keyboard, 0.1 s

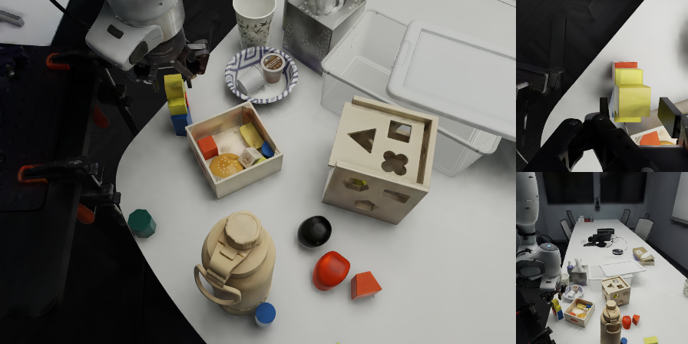R -145 541 450, -4 98 17, 99 1 16, 53. Camera 663, 0 89 46, 100 -1 0

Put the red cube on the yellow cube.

> r5 x1
